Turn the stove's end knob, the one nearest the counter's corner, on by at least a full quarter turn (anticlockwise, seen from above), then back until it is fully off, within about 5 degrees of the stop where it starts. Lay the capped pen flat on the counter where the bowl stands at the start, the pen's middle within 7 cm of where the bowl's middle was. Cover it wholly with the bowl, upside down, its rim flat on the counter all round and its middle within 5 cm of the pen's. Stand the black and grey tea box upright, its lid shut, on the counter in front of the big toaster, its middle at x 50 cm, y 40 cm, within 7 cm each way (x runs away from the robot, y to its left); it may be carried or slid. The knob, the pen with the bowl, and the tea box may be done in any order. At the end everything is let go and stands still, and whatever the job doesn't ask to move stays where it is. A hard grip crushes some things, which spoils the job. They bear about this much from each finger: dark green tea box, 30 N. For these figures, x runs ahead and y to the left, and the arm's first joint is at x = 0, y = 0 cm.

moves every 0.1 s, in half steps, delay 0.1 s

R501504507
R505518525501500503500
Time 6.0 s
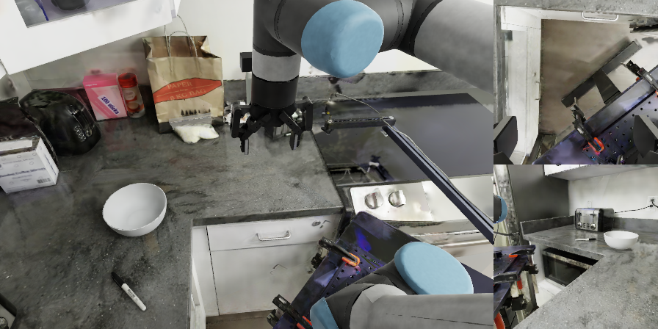C543 R511598362499600501599501516085

R515538555502502505500
R529564587502502510500
R549590620504504513500
R572616648508504515500
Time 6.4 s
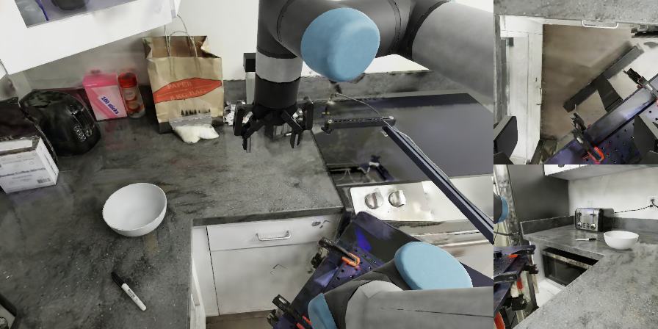C543 R513602368497600502599503515085

R602636665511504517500
R634654672515504519500
R612622632512504515500
R638630625515504514500
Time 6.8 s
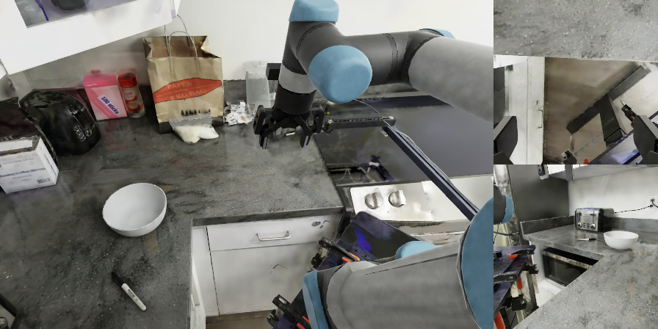C543 R523616387490599506599509514085

R662636613520504513500
R695648607526506511500
R660620578521504507500
R678622560525506504500
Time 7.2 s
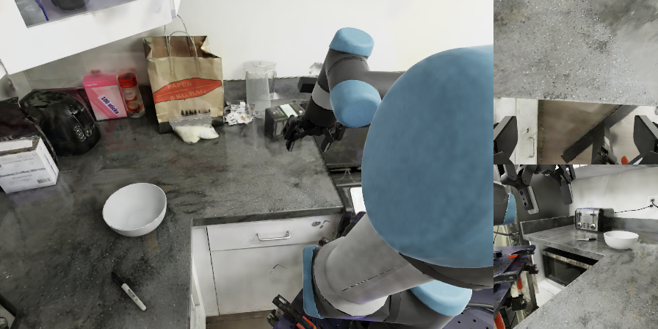C543 R542632402484598515598514513085

R687620538527506500500
R703622521530506498500
R708618502532506494500
R701608482532506490500
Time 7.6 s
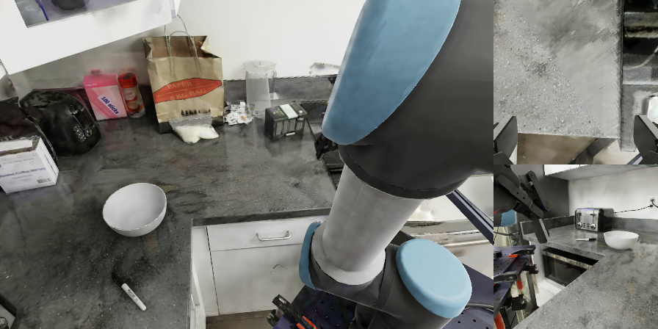C543 R564646409484595526598513512085

R680594465531506487500
R655578456528506485500
R626562452524506483500
R597546456519504485500
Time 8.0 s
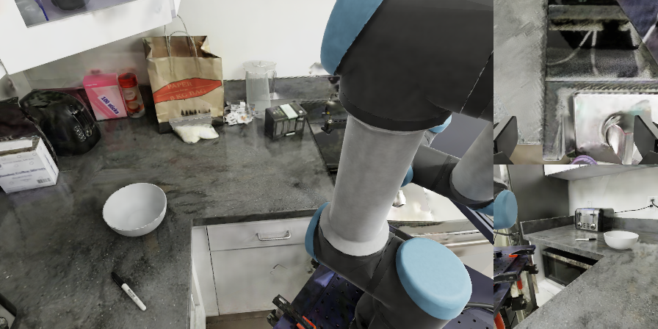C543 R587658406490591539599507511085

R568532465513504489500
R540520475508502493500
R522512484
R507508490
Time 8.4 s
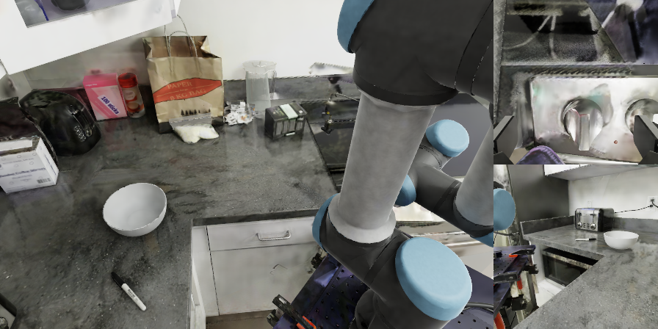C543 R597662402495589546600500510085

R501506494
R498506495
R497504496
R496504498
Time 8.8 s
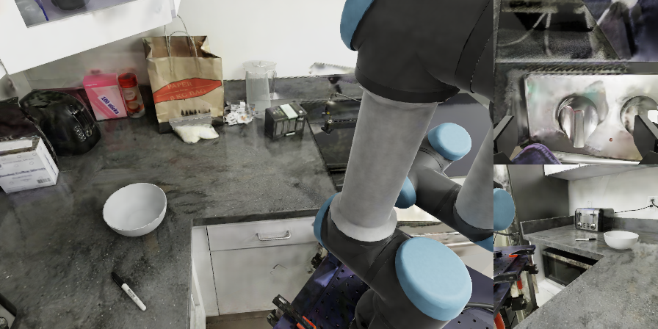C543 R598662402496589546600500509085

hold
hold
hold
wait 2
R501510498500500500460
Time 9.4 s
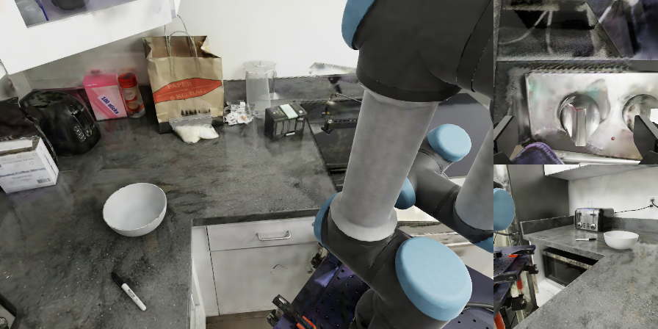C543 R598663401496589546600500509085

R505522496500500500460
R505534494500500500460
R506540492
R506542492500500500467
